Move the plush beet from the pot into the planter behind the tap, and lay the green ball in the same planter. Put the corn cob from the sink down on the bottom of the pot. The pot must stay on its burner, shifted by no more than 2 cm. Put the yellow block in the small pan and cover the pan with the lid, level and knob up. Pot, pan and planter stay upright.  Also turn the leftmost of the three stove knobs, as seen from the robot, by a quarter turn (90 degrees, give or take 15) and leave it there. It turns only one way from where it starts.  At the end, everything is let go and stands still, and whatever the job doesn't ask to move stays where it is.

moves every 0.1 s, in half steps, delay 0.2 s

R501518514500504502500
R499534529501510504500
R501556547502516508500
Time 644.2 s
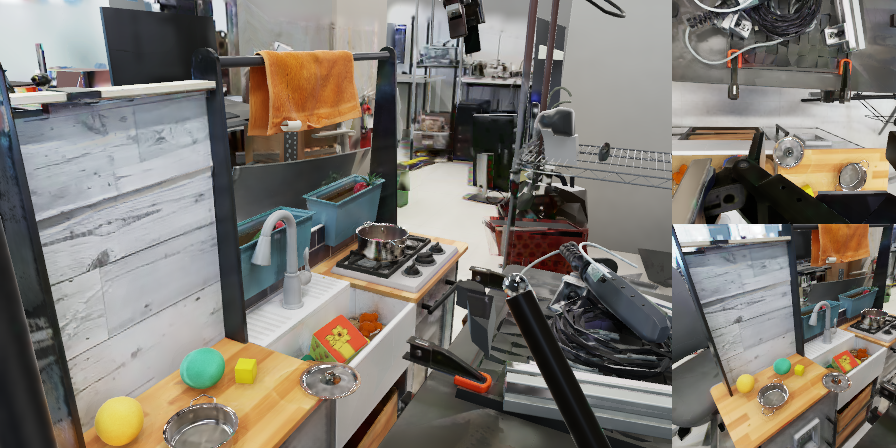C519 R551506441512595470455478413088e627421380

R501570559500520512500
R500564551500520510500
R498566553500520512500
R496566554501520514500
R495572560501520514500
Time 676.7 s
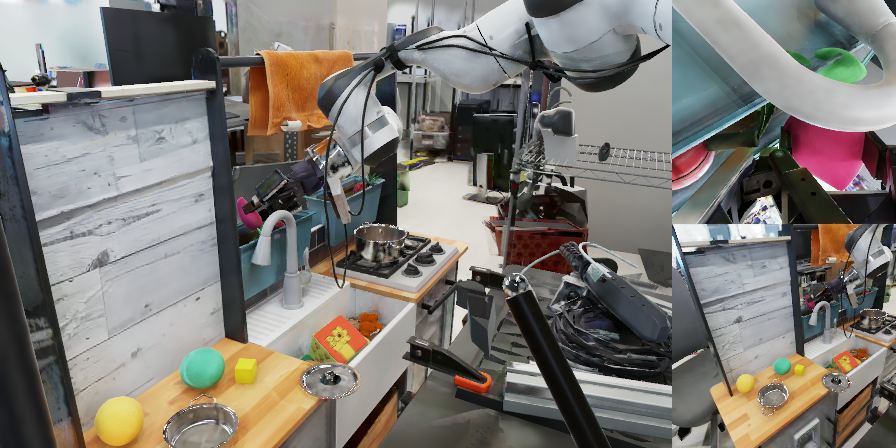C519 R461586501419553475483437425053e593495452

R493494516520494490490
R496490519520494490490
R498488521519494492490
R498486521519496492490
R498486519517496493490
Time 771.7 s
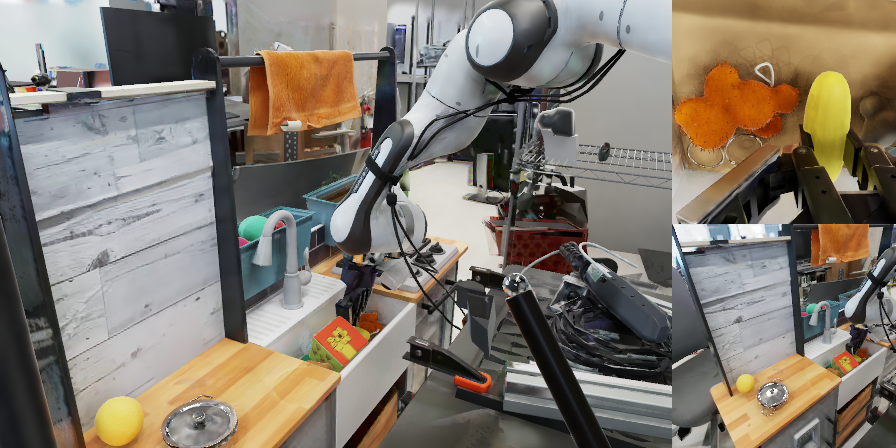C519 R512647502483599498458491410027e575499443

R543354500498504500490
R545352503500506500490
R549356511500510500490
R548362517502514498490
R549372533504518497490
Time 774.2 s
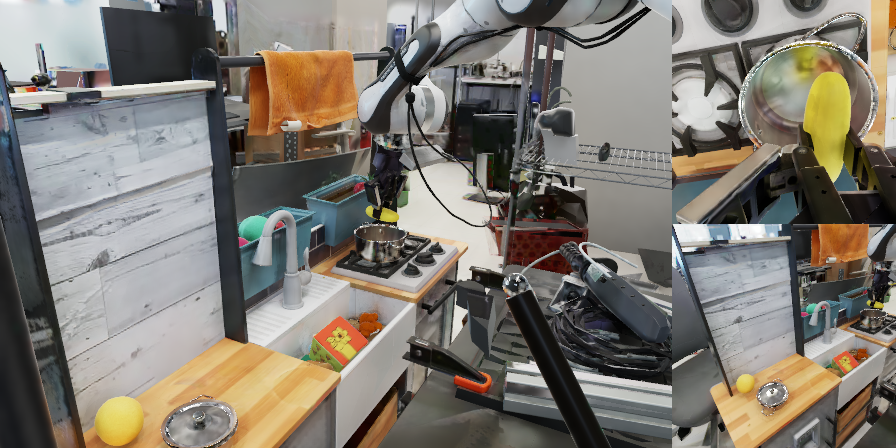C519 R533602551489599512434501425027e585485447

R490566520502506502490
R490548520505506503490
R492542520505506503490
R492538520505508503490
R492536520505508503490
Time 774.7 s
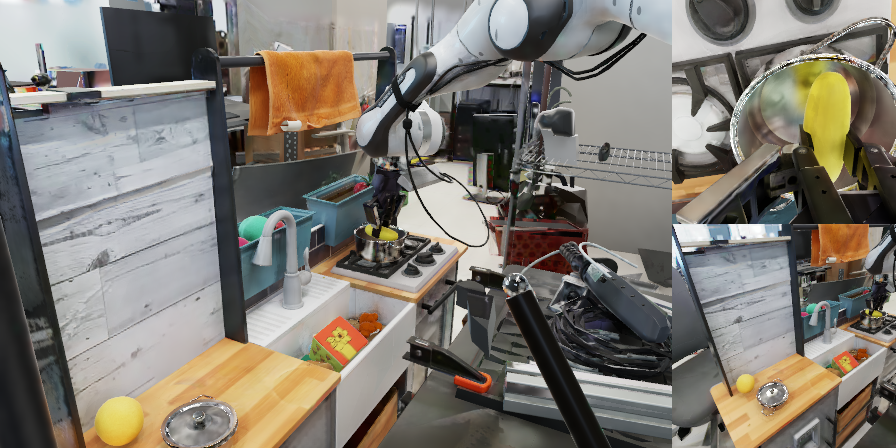C519 R533612551489599511434501425027e584494448

R494530520505506503490
R493530518505506503490
R495532517505506503490
R495532517505506503490
R495532517505506503490
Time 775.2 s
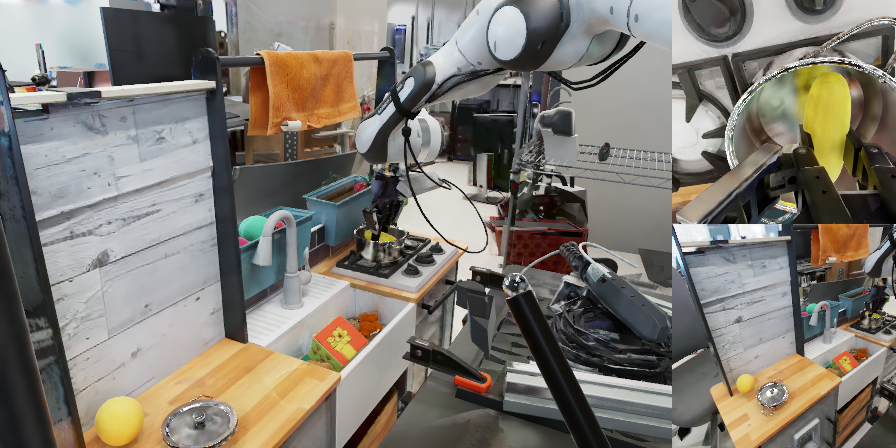C519 R532615552489599511434501425027e584498449

R495530517505506503490
R495526517505506503490
R495520517505506503490
R495518517505506503490
R495516517505506503490
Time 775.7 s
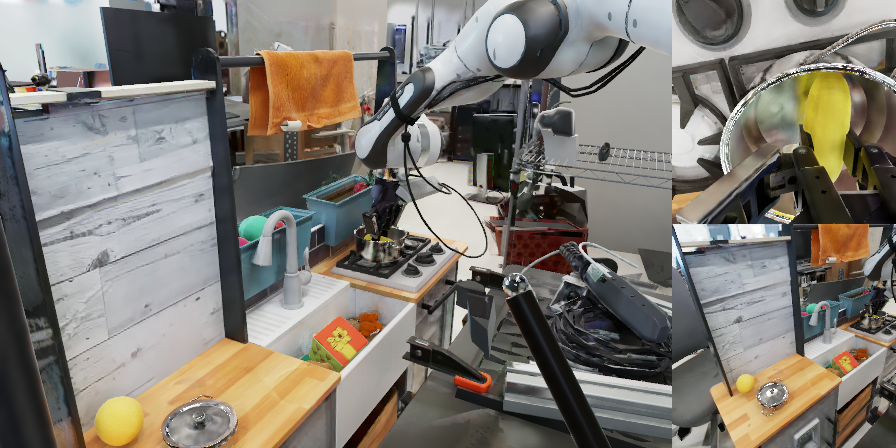C519 R532618552489599511434501425027e584500449

R497516517505508503490
R497516515505506503490
R498512511
R498506509
R497500505
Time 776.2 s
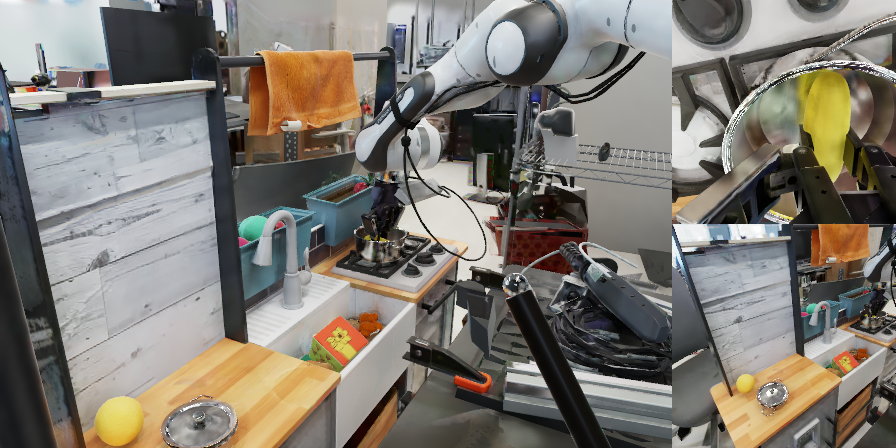C519 R532620553489599512432501426027e584502449

R498496502
R498496500
hold
hold
hold
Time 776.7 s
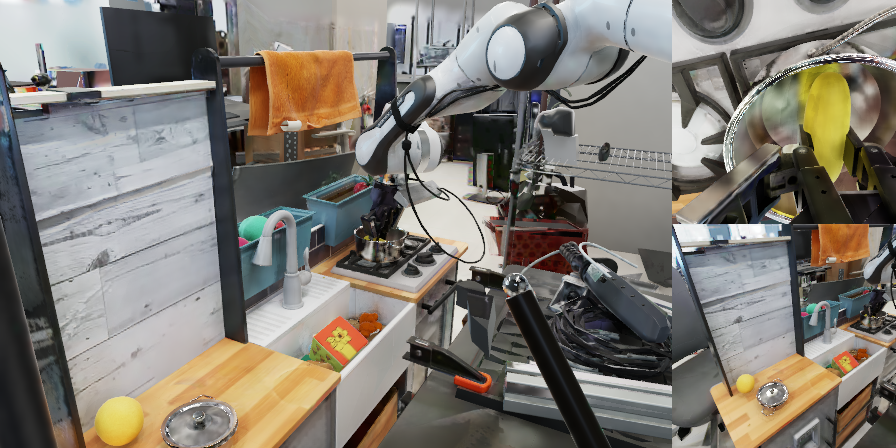C519 R531620554488598514432502427027e585504449

hold
R502500498
R502500498
hold
R502500498498500498514
R502500498498500498512
R501500496498500498512
R501500496498500498505
hold
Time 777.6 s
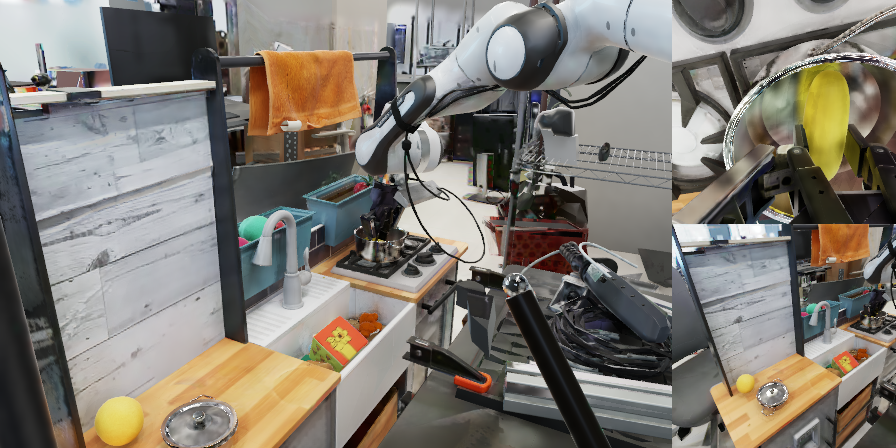C519 R531620554488598514432502427039e585504449

hold
hold
hold
hold
hold
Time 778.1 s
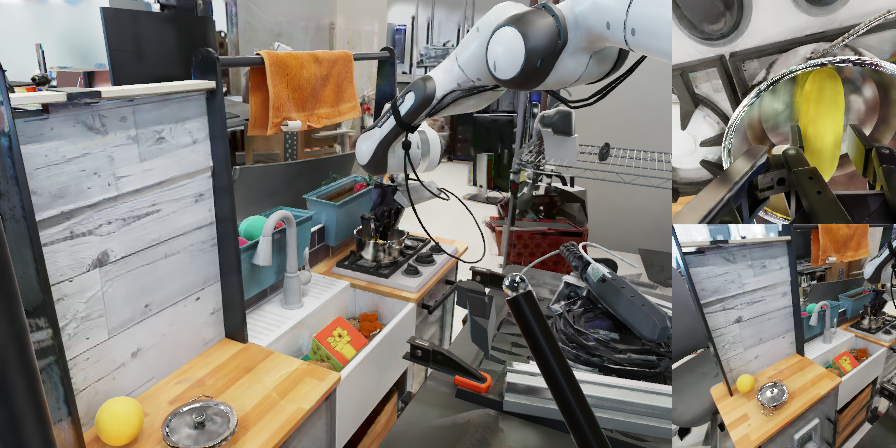C519 R532620554489599513432502427039e585504449

hold
R502480500
R506462497
R509436492
R513416485
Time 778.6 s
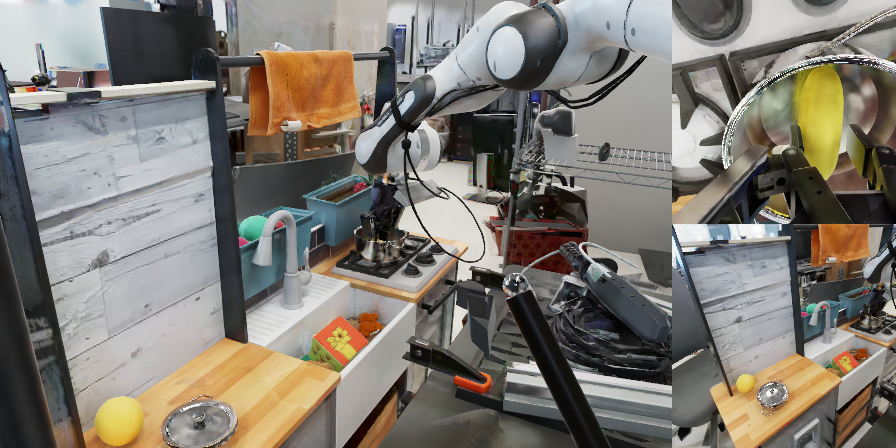C519 R531619554488598513432502427039e585502449

R518408476
R523406469
R524414465
R525424462
R523434463
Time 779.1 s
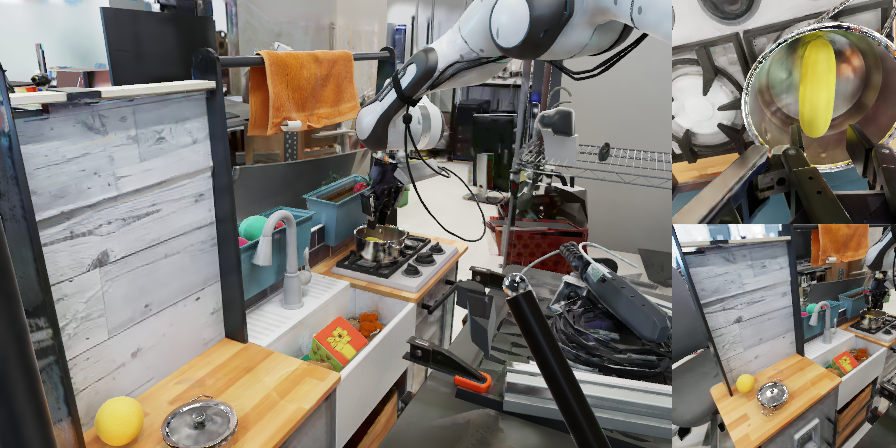C519 R531604555488598514432502427039e585491448

R524442465
R522452467
R521458470
R519466472
R517472474
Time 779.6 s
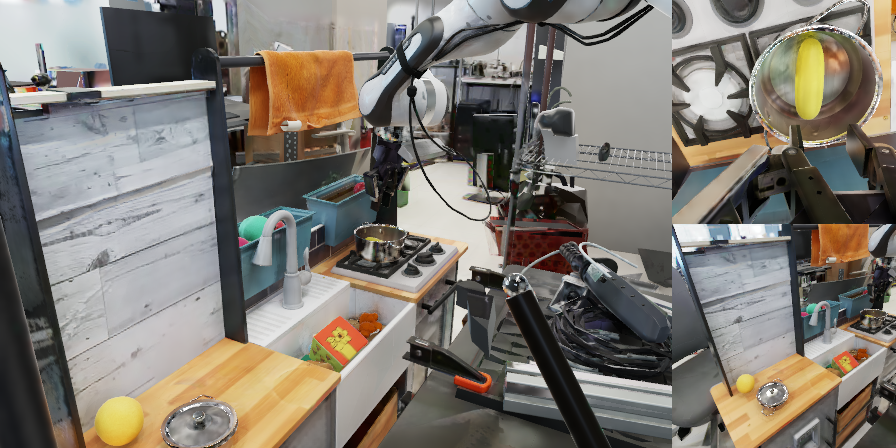C519 R533594553488598514431502427039e586481446

R514480477
R512488479
R513492481
R511494482
R511494484
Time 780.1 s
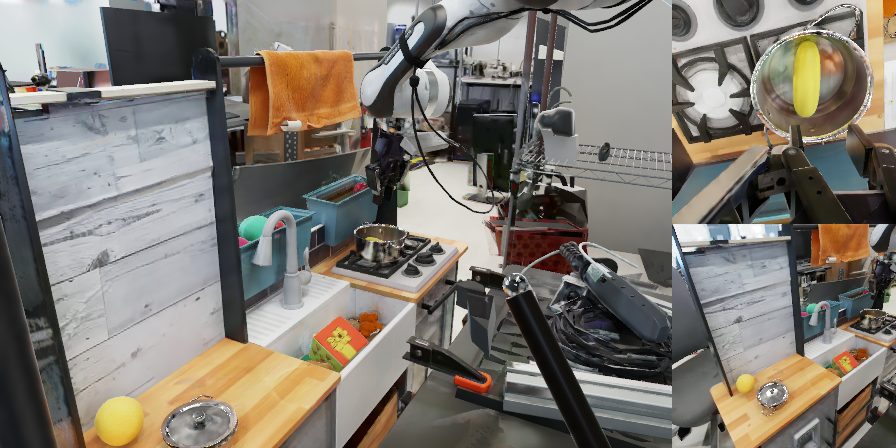C519 R534591552488598513431501427039e587477445

R509494484
R508492486
R506494491
R503496495
R500500498
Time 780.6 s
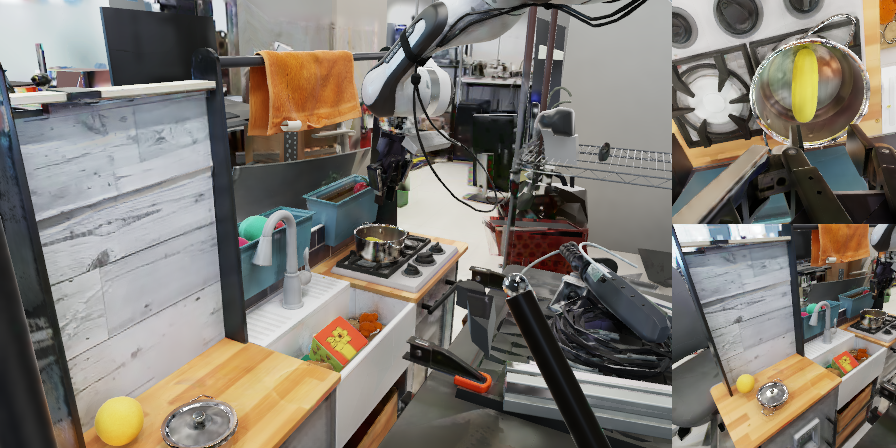C519 R535590550489599512431501427039e587475445

hold
R497504505
R497504507
R497502507
R497502507
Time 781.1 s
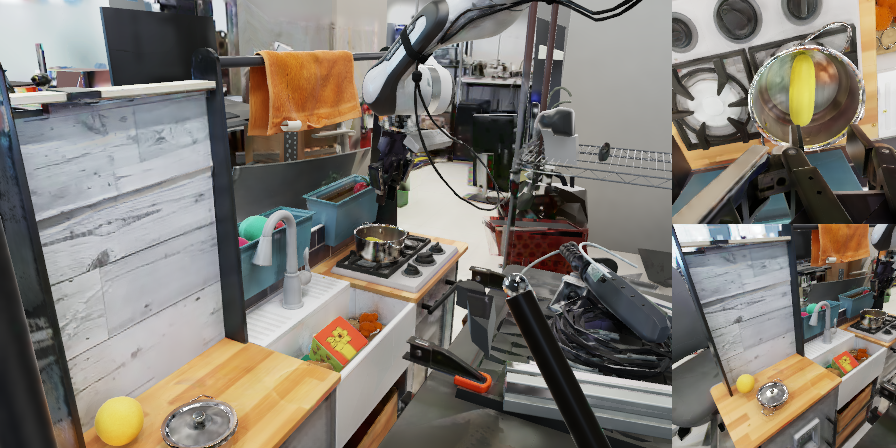C519 R535590549489599512432502427039e587474444

R497504505
R497504505
R496504503
R498504502
R498504502
